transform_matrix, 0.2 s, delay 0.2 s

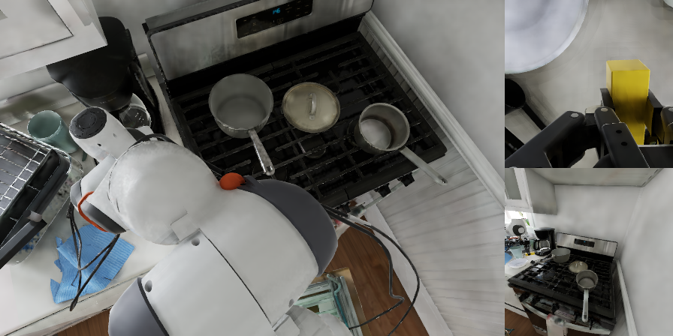R 491 247 69, 4 2 -100, 46 89 3, 27. Camera 152 30 894, 33 -11 -94, -24 -97 2
matrix: -0.886 0.462 0.040 0.491 0.463 0.886 0.016 0.247 -0.028 0.033 -0.999 0.069; gripper: 0.027

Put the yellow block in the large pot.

matrix: -0.889 0.457 0.039 0.488 0.458 0.889 0.015 0.245 -0.028 0.031 -0.999 0.071; gripper: 0.000
